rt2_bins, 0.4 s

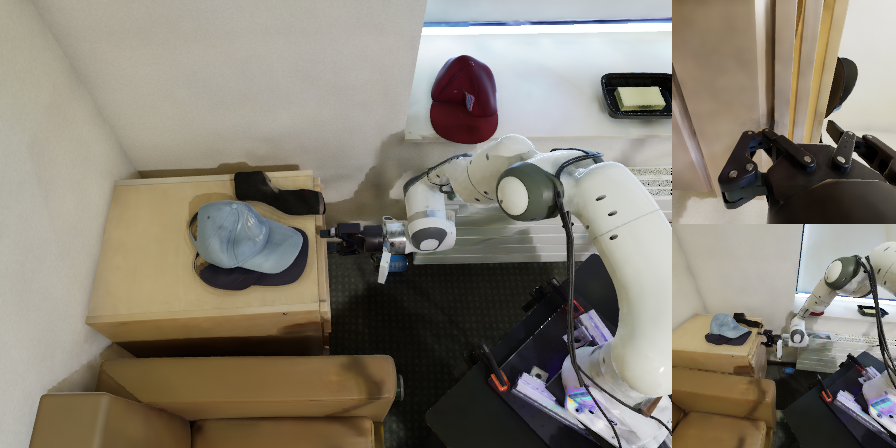R 666 199 -51, 61 80 -4, 2 3 100, 89. Camera 189 547 1196, 35 -29 -89, -64 -77 0

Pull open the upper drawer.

0 108 101 127 128 128 128 3
